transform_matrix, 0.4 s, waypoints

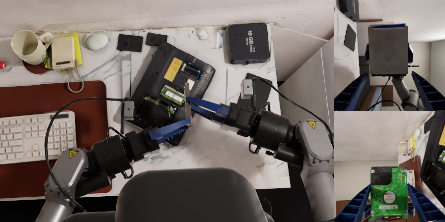R 322 -78 190, 41 91 -2, 0 -2 -100, 73. L 268 -59 191, 33 -95 1, 0 1 100, 88. Camera 117 -7 1188, 19 -1 -98, -5 -100 0
right matrix: 0.913 0.002 0.408 0.322 -0.408 -0.023 0.913 -0.078 0.011 -1.000 -0.020 0.190; gripper: 0.073
left matrix: 0.945 0.002 0.327 0.268 0.327 0.012 -0.945 -0.059 -0.006 1.000 0.011 0.191; gripper: 0.088

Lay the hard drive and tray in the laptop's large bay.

right matrix: 0.912 0.002 0.409 0.322 -0.409 -0.021 0.912 -0.079 0.010 -1.000 -0.019 0.190; gripper: 0.058
left matrix: 0.943 -0.008 0.332 0.266 0.332 0.019 -0.943 -0.061 0.001 1.000 0.021 0.189
